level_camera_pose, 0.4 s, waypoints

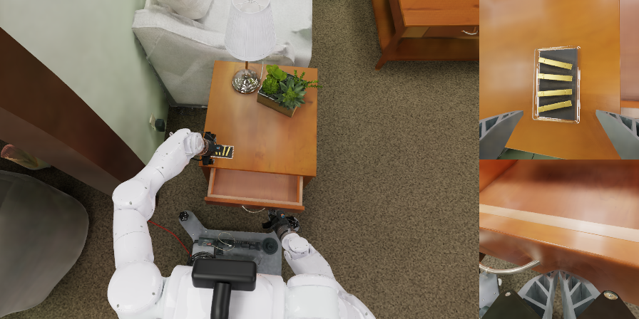R 142 1403 244, -27 69 67, 96 14 25, 0. L -126 1290 505, 26 93 25, -8 28 -96, 78. Camera 1341, 0 94 34, 100 0 0
R535851311473569567596514525000 L469823376526593525492528404078

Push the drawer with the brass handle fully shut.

R540848336474567569596514523000 L462808365527593526492529405080
